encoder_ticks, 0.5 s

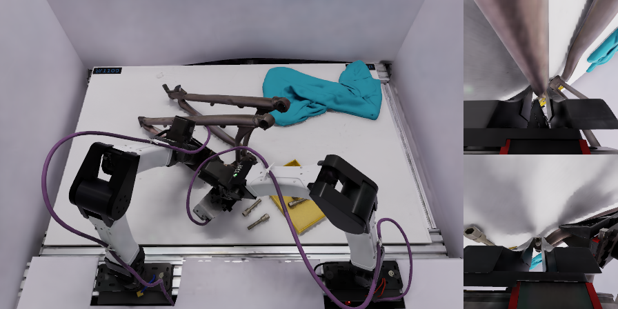R joints 61 113 74 -31 12 -80, 267 39 35, 35 19 -92, 58 72 37, 17. L joints -21 103 53 -11 17 -75, 335 89 28, 34 -44 -83, 66 -52 54, 28. Camera -176 24 953, 51 1 -86, 0 -100 -2
2747,3339,2891,1698,2190,1143,17,1808,3223,2652,1927,2237,1193,28

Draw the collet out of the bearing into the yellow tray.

2807,3339,2904,1693,2221,1212,0,1813,3225,2662,1921,2236,1196,0
